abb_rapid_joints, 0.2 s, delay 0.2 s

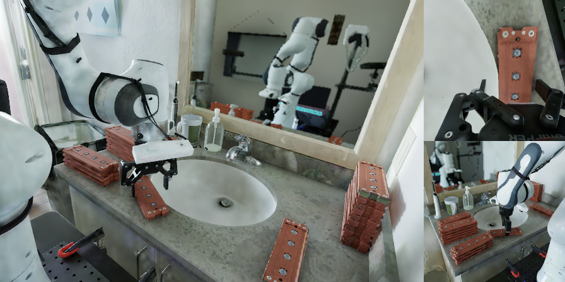R joints 11 -14 -10 -168 -7 153 -56, 329 12 15, -1 -2 -100, -89 46 0, 88. Camera -44 -374 401, 81 45 -38, 52 -85 11
MoveAbsJ [10.8,-14.3,-10.0,-168.3,-7.4,153.3,-55.9], vmax, fine, tool0;
g_MoveTo 87.6;

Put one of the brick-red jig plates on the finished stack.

MoveAbsJ [10.9,-14.4,-10.0,-169.1,-5.0,155.0,-58.4], vmax, fine, tool0;
g_MoveTo 87.3;
